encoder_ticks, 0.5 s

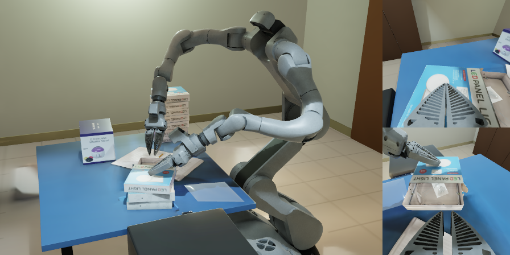R joints 40 -54 -118 -107 74 -20 8, 547 -3 121, 30 62 -73, 90 -44 0, 16. L joints 53 47 9 -120 -53 46 11, 604 205 126, 77 -28 -57, -34 -94 0, 0. Camera 970 1691 872, -32 -88 -34, -94 34 0
2502,1435,709,834,2895,1826,2143,16,2652,2585,2145,680,1442,2567,2169,0

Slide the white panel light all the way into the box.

2463,1463,712,819,2900,1841,2087,18,2652,2585,2145,680,1442,2567,2169,0
